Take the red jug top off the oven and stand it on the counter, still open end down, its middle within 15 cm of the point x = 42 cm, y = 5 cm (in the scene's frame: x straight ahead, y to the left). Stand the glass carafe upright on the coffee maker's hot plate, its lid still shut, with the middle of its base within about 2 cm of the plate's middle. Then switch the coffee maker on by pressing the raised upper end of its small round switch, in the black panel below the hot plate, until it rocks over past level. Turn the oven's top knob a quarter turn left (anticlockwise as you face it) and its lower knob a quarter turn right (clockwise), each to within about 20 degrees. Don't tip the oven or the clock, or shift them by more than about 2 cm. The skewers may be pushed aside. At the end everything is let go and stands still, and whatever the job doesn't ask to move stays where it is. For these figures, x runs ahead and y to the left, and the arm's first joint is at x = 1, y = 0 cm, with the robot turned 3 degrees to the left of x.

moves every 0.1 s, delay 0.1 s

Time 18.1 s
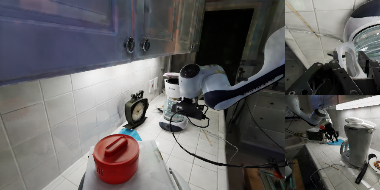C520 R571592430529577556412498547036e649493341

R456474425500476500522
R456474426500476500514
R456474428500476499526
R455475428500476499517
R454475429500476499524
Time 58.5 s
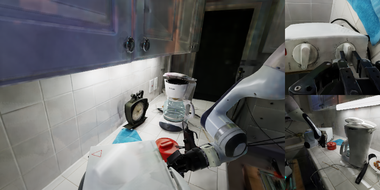C520 R520615351404522480521598507013e633496342

R498503502
R498503502
R498503502
R498503502
R498503502
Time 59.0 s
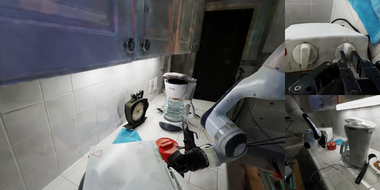C520 R520615351404521480520598506013e633497343

R498503502500500500514
R498503502500500500509
R498503502501500500509
R498503498
R498502493
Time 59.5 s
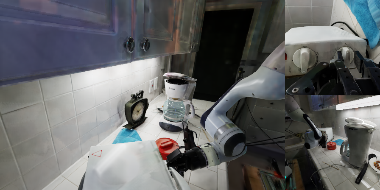C520 R519616353404521481520598505022e632497343

R499501492
R499500492
R500499493
R500499495
R501499498
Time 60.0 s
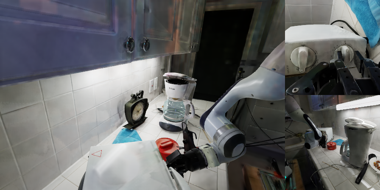C520 R519616352404521480520598505022e632497343

hold
R505499502
R510498503
R521491505500500500520
R532484507500500500520
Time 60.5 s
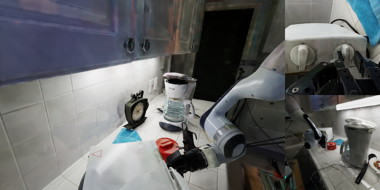C520 R519616351404521480520598506023e633497343

R540472507500500500522
R545460507499500500513
R540459506
R535462504
R526473502
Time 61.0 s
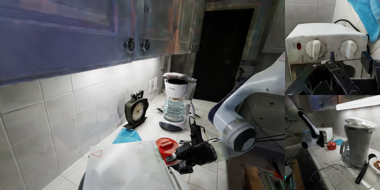C520 R528609354404521480520598508046e643494340

R519484501
R514492501
R511497501
R510499502
R509499502
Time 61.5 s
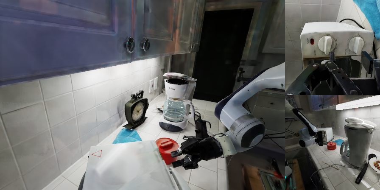C520 R532604354404520480519598508046e652492337

R508498503
R506497502
R503497500
R501498499
hold
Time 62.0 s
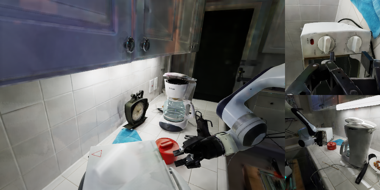C520 R534604355404521480520598506046e655492336

hold
R499502499
R499502499
R499502499
R499502499
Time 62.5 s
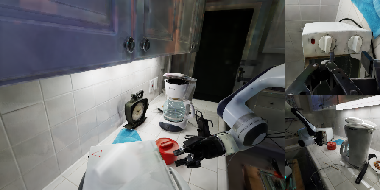C520 R534603354404521480520598506046e655492336

R499502500
R499502500
R499502500
R499502500
R499502501
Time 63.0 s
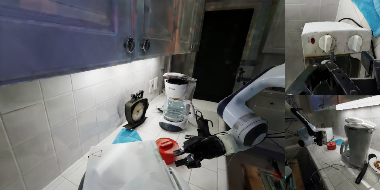C520 R534603354404521480520598506046e655492336

R499501501
hold
hold
hold
hold
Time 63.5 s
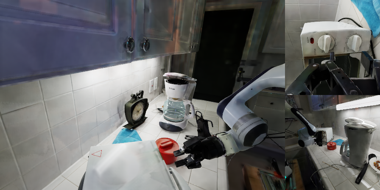C520 R534604354404521480521598506046e655492336

done
